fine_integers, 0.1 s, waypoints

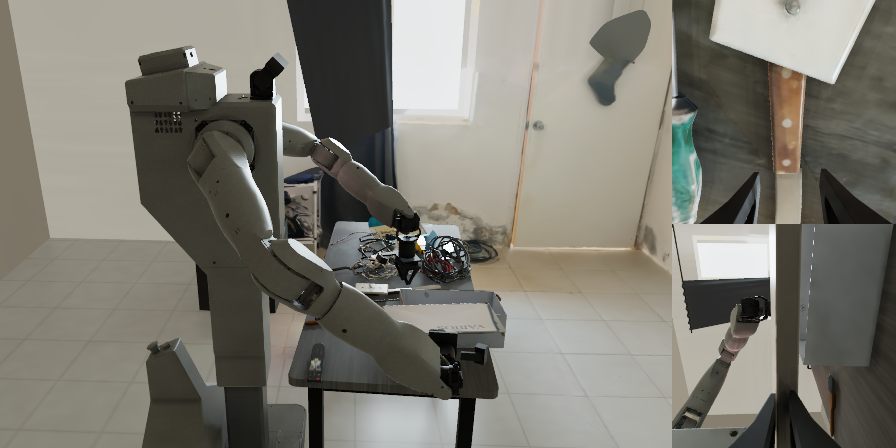R 560 -356 164, 14 99 -4, 0 -4 -100, 9. L 539 205 49, 1 0 -100, -24 97 0, 37. Base. Camera 294 -1654 931, 0 94 -34, 100 0 0
55963,-35596,16397,-16106,1096,-1186,875,53867,20525,4870,-3733,31129,-49,3714,0,0,0

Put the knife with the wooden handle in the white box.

55968,-35570,16388,-16244,995,-1227,0,54096,20473,4592,-3698,31105,-82,4018,-2,1,2
